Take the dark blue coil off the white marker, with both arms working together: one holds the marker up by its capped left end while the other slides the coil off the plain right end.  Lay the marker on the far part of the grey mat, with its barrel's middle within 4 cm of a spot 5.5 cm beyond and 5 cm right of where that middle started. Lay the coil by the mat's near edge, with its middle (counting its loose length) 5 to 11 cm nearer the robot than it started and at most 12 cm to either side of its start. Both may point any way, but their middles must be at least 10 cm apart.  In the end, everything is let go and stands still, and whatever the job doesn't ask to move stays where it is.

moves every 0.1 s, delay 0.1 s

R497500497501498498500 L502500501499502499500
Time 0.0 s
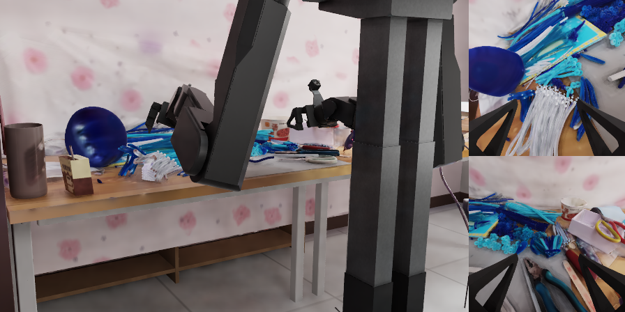C511 R550550637450536579584499554099e623549541 L455553577460562567590539518099e485543470

R493502493501495496500 L505500503499505499500
R487502488503490493493 L508498506498510498493
R482501484506486490493 L509497509497514497493
R482501482507485488490 L507495512496515498490
R481501481506484488495 L507497511496515498494
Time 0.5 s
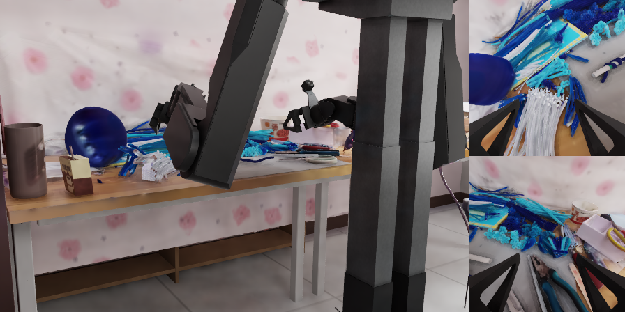C511 R544550632443537573575489565091e626548544 L460553579474567570594535502091e481541470

R480500481506484488492 L508499511496515497492
R481498484507484488495 L509500510495515497495
R480497484507484489491 L507499511495515497492
R480498483508484488494 L508498511496515497494
R480500482507484488491 L507500510495515497491
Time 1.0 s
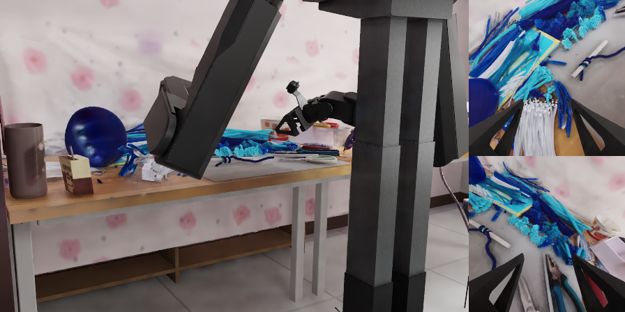C511 R533550622431543559549467581075e630546553 L467552584500573568592527471075e469535476

R480499482507484489495 L508501510495515497494
R480499484508484489492 L506502511495514498492
R480500483507484488495 L508502510495515497495
R480501483507485488492 L509503510495515496492
R480500483508485489495 L507504510495514497495
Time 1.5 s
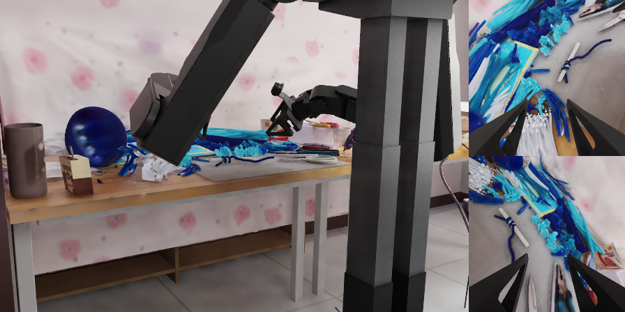C511 R522550613426550545518451585063e628543565 L473553588524577559581517444062e460529485

R480502481507484489493 L507506511495514497492
R481503482507484488500 L508507511495515496495
R480505483507485488494 L509510511494515496492
R481506484506487489500 L509512512495513496495
R487508489504491492500 L509509510497508497500
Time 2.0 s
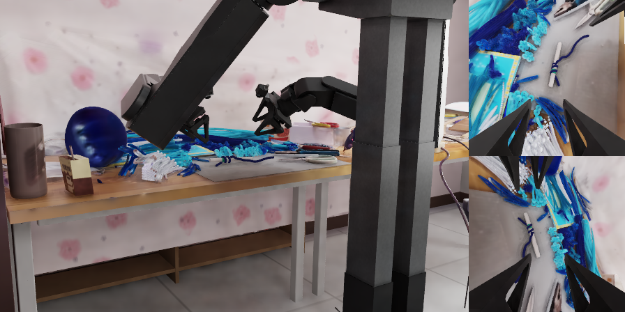C511 R512550603426559532486440579052e622540575 L477557591542580544565508424049e455523496

R489508490503493494500 L510509509497506497500
R489509489502493494500 L509508506498507498500
R487507489502493495500 L508507509498507498500
R488504491501495496500 L506505508499506499500
R490505492501496497500 L505504508499504499500
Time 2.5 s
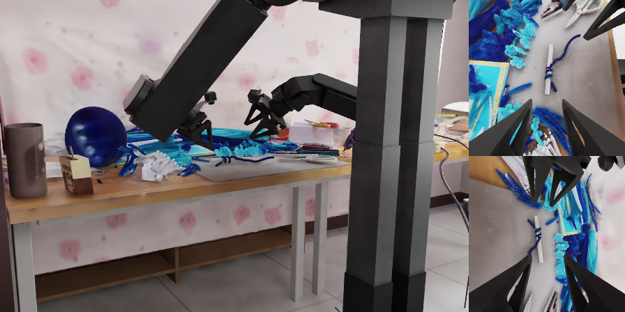C511 R508551600428564527473438574052e617539580 L480561593549579536557503418049e454521503

R492505492500497498500 L505503506499503499500
R492506492501496497500 L505503506499504499495e496492511
R491504492501496497500 L506502506499504499495e495490512
R491504493501496497500 L502503505499504501500
R493504493500497498500 L502502504
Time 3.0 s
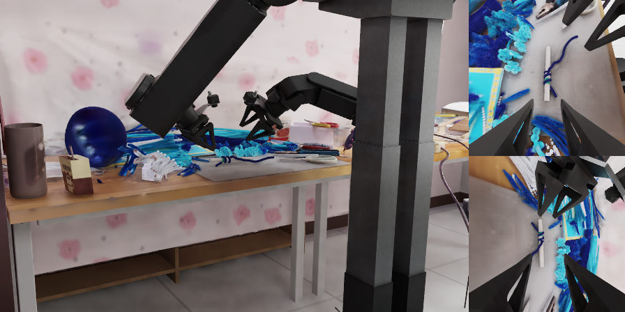C511 R505552597429566525467438571052e614538582 L482562595552579532552500415044e454519508

R496505495 L501501503
R497504496 L503499503e497495505
R497504497 L504499503e497495505
R497504497 L500498502
R497503497 L499497503
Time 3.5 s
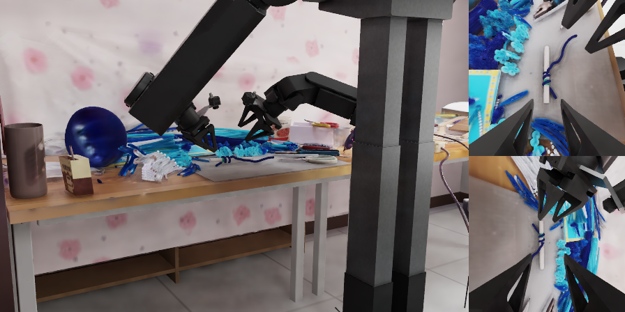C511 R505553597429567524465438571052e613538583 L483563595553579531551500414044e453518509

R498502497 L500498502
R499501498
hold
hold
hold
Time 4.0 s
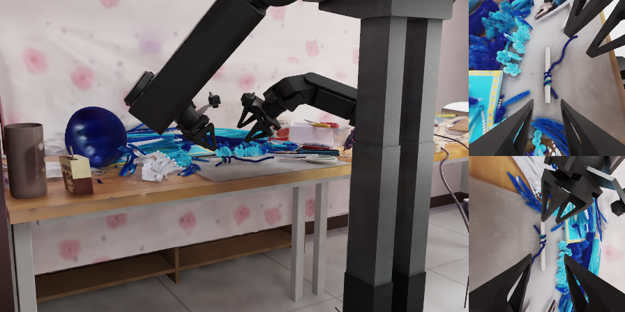C511 R504553596429567523465438571052e612538583 L483563596553579531551500414044e453518509

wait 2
R499501500 L501505500500500500495
R498501500 L502510501500500500495
R498501499 L505514502499500499488
R498500499 L508515501499500499491
R498500500 L511513502499500498495e502501504
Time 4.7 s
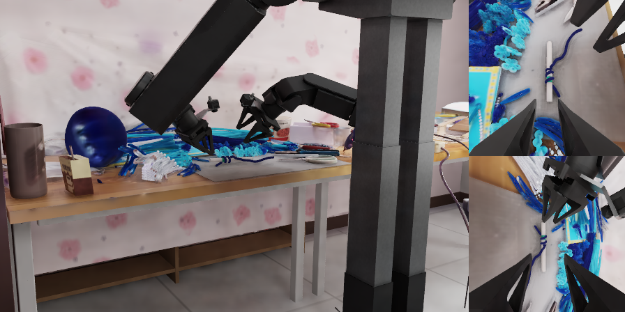C511 R504553596430567523465439571052e612538582 L483567596551580531551501414030e453518510

L509511501e500499503
L505514497
R499500501 L502507500
L503505501
L505507501
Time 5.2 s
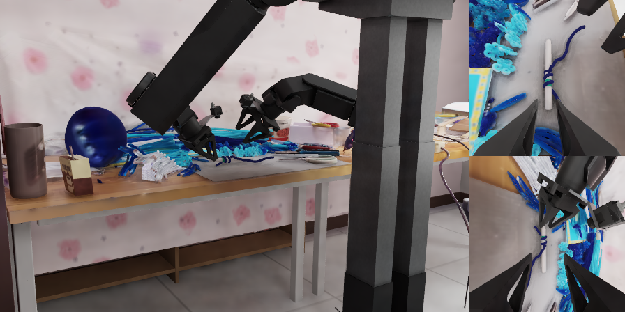C511 R503554596430567523465439570052e612538582 L484570597553579531551500414030e454518511

L506509501
L507506501e500498504
L507504500e499498503
L503502499
L502499501
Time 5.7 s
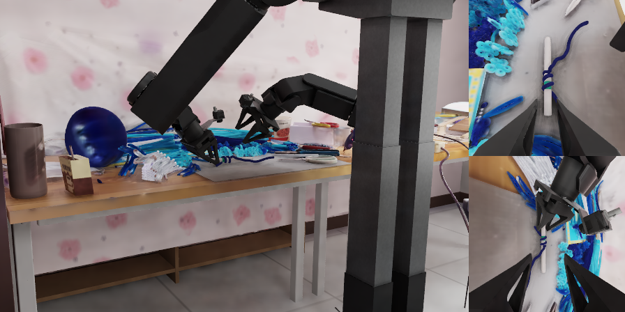C511 R503554596430567523465439570052e611538582 L486573597552580531551500414030e454518512

hold
hold
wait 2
L502498501500500500491
L503497501500500500491
L502498501501500500474
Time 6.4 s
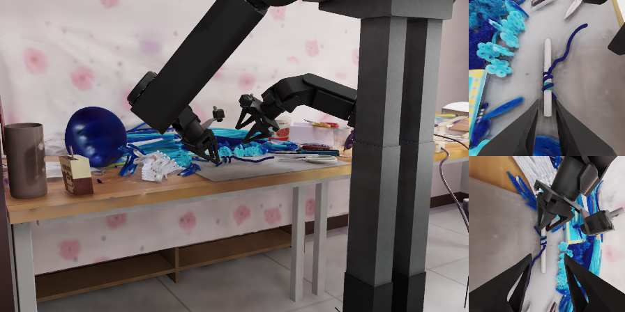C511 R503554596430567523465438570052e611538582 L486572597553579531551499414021e454518512

L502498500501501500480
L502499500501501501491
L502499500501501501491
L502498500501501500491
R498501501 L502493499
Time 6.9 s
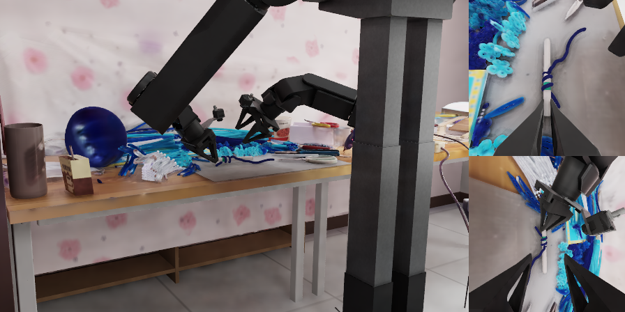C511 R503554596430567523465438570052e611538582 L486572598553579531551499414010e454517512

R497502502 L501488500
R494504504 L502476500
R492505506 L498469500
R488510508 L495475501
R485512509 L496485502
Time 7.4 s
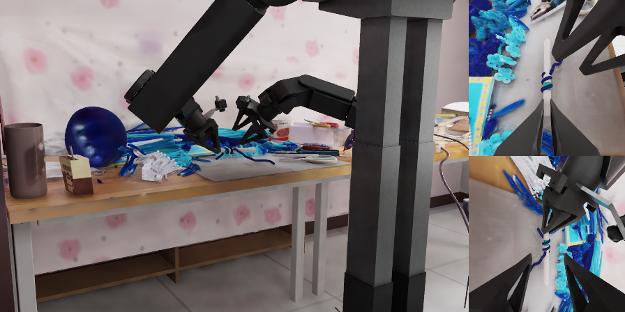C511 R499555598429566524465438570052e609538583 L487563597553579531551499414010e453516511

R490511506 L499495500
R492510505 L499498499
R493510505 L499498499
R492509505 L499498499
R493508503 L499498499
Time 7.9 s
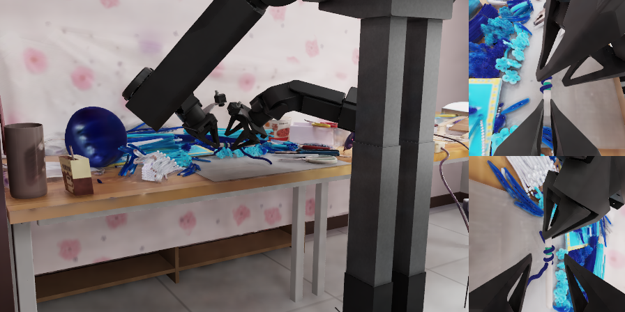C511 R495559600429567523465438570052e605537585 L487562598553579531551500414010e452516511

R496505503 L498499499
R497505503
R496505503
R494505503
R495505502
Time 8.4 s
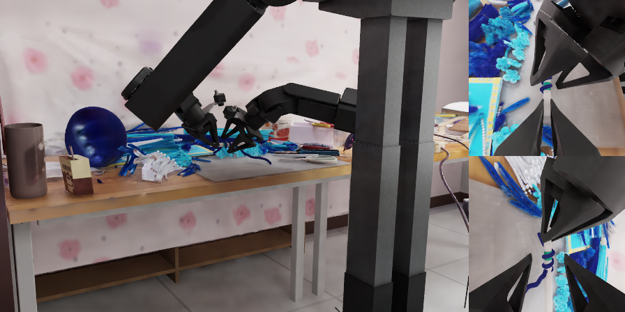C511 R492562602429567523465438570052e602537585 L487561598553579531551500414010e452515511

R498504502
R500502501
hold
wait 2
R502500500500500500495
R504501501500500500495
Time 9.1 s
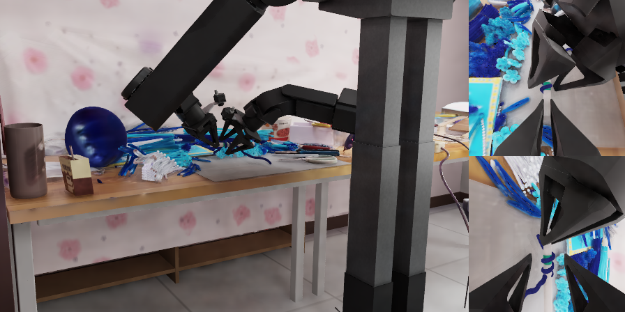C511 R491563602430567523465439571050e601536586 L487561597553579531551500414010e452515511

R504501501500500500491
R504501501500501499491
R504501501501501499491
R504501501500500500491
R503501500500500500491
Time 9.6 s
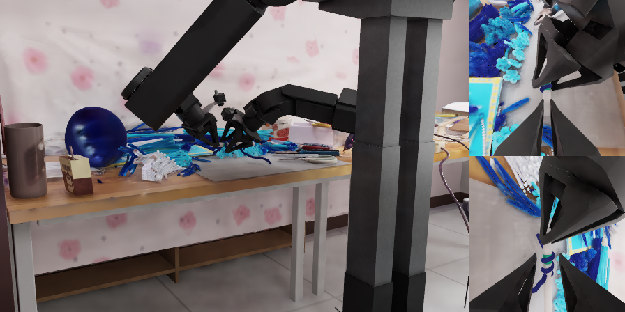C511 R491563603430567524465438570033e601536586 L487561597553579531551500414010e452515511

R504501500500500500491
R503501500500500500491
R502500500500500500491
R501500500500500500491
R501500500500500500495
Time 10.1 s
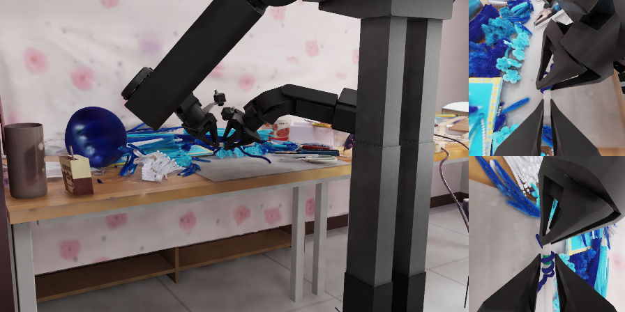C511 R491563602430567524465438570022e601536586 L487561597553579531551500414010e452515511

R501500500500500500495
R501500501500500500495
R501500501500500500505
R505501503498500499500
R509501504495500497500
R517502509490500494500
